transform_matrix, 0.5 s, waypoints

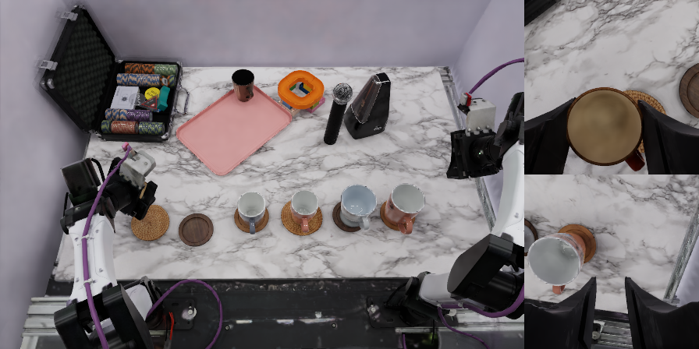R 267 -395 199, 48 10 -87, 18 -98 -1, 30. L 271 337 108, 72 -34 -60, -54 -82 -18, 64. Camera -165 47 947, 49 -1 -87, -1 -100 0
right matrix: 0.860 0.181 0.477 0.267 0.151 -0.983 0.101 -0.395 0.487 -0.014 -0.873 0.199; gripper: 0.030
left matrix: 0.434 -0.542 0.720 0.271 -0.459 -0.821 -0.341 0.337 0.775 -0.183 -0.604 0.108; gripper: 0.064

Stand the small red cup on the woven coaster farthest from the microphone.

right matrix: 0.861 0.180 0.476 0.267 0.150 -0.984 0.099 -0.396 0.486 -0.014 -0.874 0.199
left matrix: 0.439 -0.609 0.661 0.244 -0.452 -0.785 -0.424 0.330 0.777 -0.113 -0.619 0.073; gripper: 0.023
